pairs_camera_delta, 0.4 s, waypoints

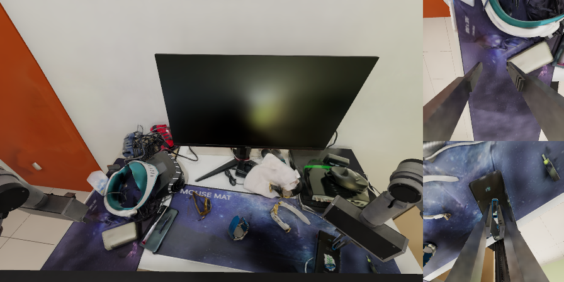R 398 328 581, 1 74 68, 67 50 -55, 9. L -437 261 607, 2 61 79, 99 11 -10, 40. Base. Camera 716, 0 -73 -68

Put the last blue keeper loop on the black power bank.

R: position x=-2 y=+2 z=+2 rotation rx=-0.1 ry=-0.4 rz=+0.3 grip=-9 | L: position x=+0 y=+0 z=+0 grip=+1
